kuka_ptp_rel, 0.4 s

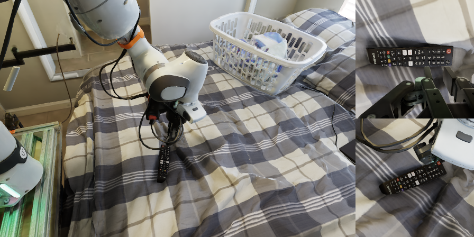R joints -18 27 17 -126 -10 140 29, 491 -5 163, -21 2 -98, 38 92 -6, 23. Camera 334 -479 787, 26 65 -71, 94 -34 3

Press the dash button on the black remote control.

PTP_REL {A1 0.44, A2 -0.95, A3 -0.29, A4 -0.13, A5 0.62, A6 -0.65, A7 -0.44}
GRIP(82.2)
